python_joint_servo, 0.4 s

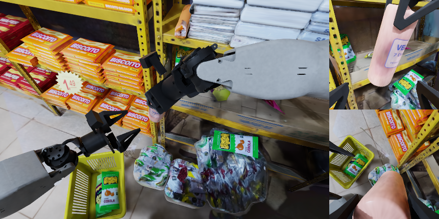R joints -96 -38 97 123 -130 -36 -46, 479 82 817, 37 45 -81, 75 -66 -3, 60. L joints -9 77 -24 -127 58 -17 11, 442 167 745, 57 -82 0, -82 -57 0, 83. Torso joints -593. Base. Camera 164 59 1182, 60 0 -80, 0 -100 0
right.servo_j([-1.679, -0.664, 1.687, 2.145, -2.263, -0.636, -0.810])
right.gripper.move(0.060)
left.servo_j([-0.154, 1.339, -0.424, -2.215, 1.014, -0.297, 0.198])
left.gripper.move(0.083)
torso.move(-0.593)
base.move(0.000, 0.000, 0.000)

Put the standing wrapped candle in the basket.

right.servo_j([-1.662, -0.651, 1.691, 2.135, -2.270, -0.638, -0.813])
right.gripper.move(0.051)
left.gripper.move(0.084)
